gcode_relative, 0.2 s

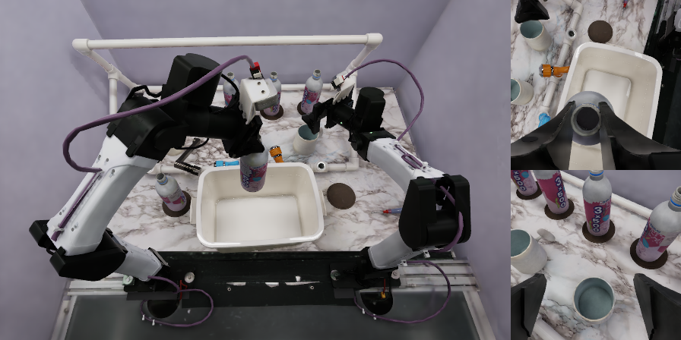R 465 -181 216, 79 56 -23, 57 -82 -2, 92. L 218 10 396, 25 -83 -51, -95 -30 2, 26. Camera -112 25 855, 49 -1 -87, -2 -100 0

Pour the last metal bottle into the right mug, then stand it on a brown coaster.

T1 G91 G1 X-47.9 Y17.6 Z22.5 A0.5 B0.2 C8.9 S92.4
T2 G91 G1 X11.4 Y-7.7 Z-0.2 A-0.7 B-1.0 C0.6 S19.1
